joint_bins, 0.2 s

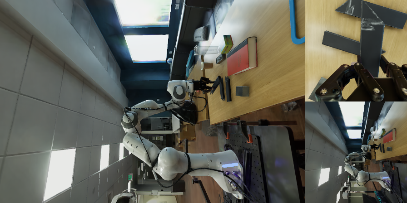R joints 34 34 -7 -124 8 157 93, 503 246 104, 1 1 -100, 96 28 1, 42. Camera 193 -828 516, 18 98 4, 0 4 -100

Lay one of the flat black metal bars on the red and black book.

115 127 134 128 121 127 96 7
